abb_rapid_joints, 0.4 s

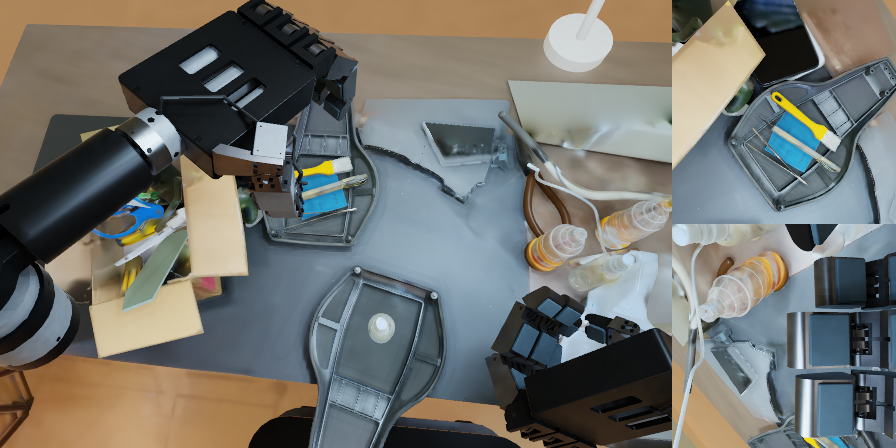R joints 146 -58 -135 -55 90 97 -137, 453 -183 100, 85 -5 -53, 10 -96 25, 0, tips -114 -75 122, -89 -85 113, -54 -87 103, -34 -106 98. L joints -145 -50 -6 79 -159 28 -82, 589 140 195, -19 15 -97, 98 9 -17, 114, tips -113 43 143, -159 172 128, -135 195 128, -108 213 121. Camera 387 39 613, 31 10 -95, 8 -99 -8
T_ROB_R: MoveAbsJ [146.2,-57.8,-134.8,-55.3,90.0,96.9,-137.3], vmax, fine, tool0;
T_ROB_R: g_MoveTo 0.0;
T_ROB_R: Set_thumb [-113.6,-74.9,122.1];
T_ROB_R: Set_index [-89.0,-85.4,113.2];
T_ROB_R: Set_middle [-54.0,-86.7,103.5];
T_ROB_R: Set_ring [-33.5,-106.3,98.4];
T_ROB_L: MoveAbsJ [-145.4,-50.1,-5.8,78.6,-159.5,27.7,-82.4], vmax, fine, tool0;
T_ROB_L: g_MoveTo 114.0;
T_ROB_L: Set_thumb [-112.9,43.5,143.0];
T_ROB_L: Set_index [-159.3,172.1,128.3];
T_ROB_L: Set_middle [-135.0,195.3,127.8];
T_ROB_L: Set_ring [-107.5,212.9,120.5];

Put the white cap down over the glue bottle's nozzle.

T_ROB_R: MoveAbsJ [145.8,-58.7,-134.0,-53.4,88.3,97.5,-138.8], vmax, fine, tool0;
T_ROB_R: Set_thumb [-113.5,-74.8,122.2];
T_ROB_R: Set_index [-88.9,-85.3,113.5];
T_ROB_R: Set_middle [-54.0,-86.6,103.4];
T_ROB_R: Set_ring [-33.6,-106.4,98.5];
T_ROB_L: Set_thumb [-113.0,43.7,142.9];
T_ROB_L: Set_index [-159.2,172.0,128.3];
T_ROB_L: Set_middle [-135.0,195.2,127.8];
T_ROB_L: Set_ring [-107.4,212.8,120.6];
